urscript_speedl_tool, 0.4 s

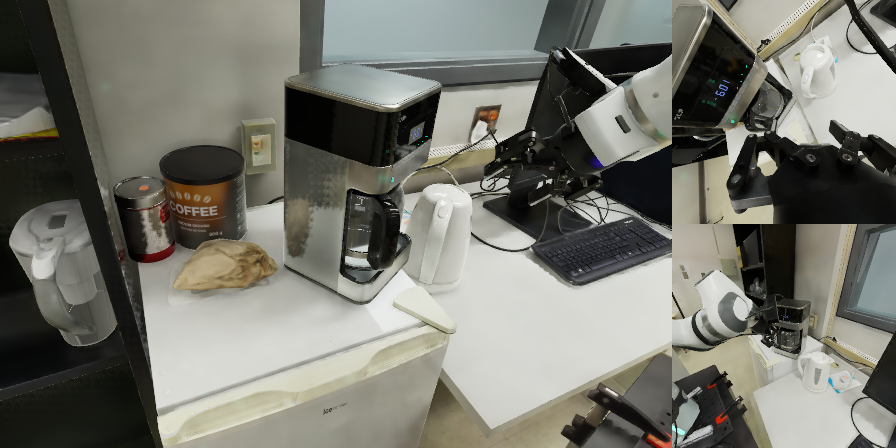R 285 283 570, -39 77 50, 90 43 4, 88. Camera 659, 4 54 84, 100 -7 0

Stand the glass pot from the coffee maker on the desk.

speedl(in_tool([-0.030, -0.036, 0.035, 0.14, 0.12, -0.73]), a=5)
rq_move(0)
